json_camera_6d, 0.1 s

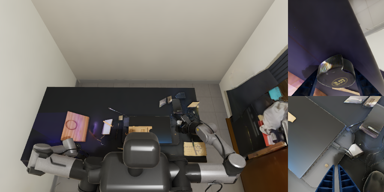R 294 239 1306, -35 9 93, 76 -56 34, 6. L -554 447 1341, -22 38 90, -52 73 -44, 61. Camera 1402, 0 -51 -86
{"right": {"position": [0.294, 0.239, 1.306], "rotation": [-0.552, -0.824, -0.131, 0.757, -0.560, 0.336], "gripper": 0.006}, "left": {"position": [-0.554, 0.447, 1.341], "rotation": [0.825, 0.564, -0.031, -0.518, 0.734, -0.438], "gripper": 0.061}}

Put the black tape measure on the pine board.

{"right": {"position": [0.294, 0.239, 1.306], "rotation": [-0.551, -0.824, -0.130, 0.757, -0.560, 0.336], "gripper": 0.006}, "left": {"position": [-0.553, 0.445, 1.335], "rotation": [0.826, 0.563, -0.032, -0.518, 0.734, -0.439], "gripper": 0.019}}
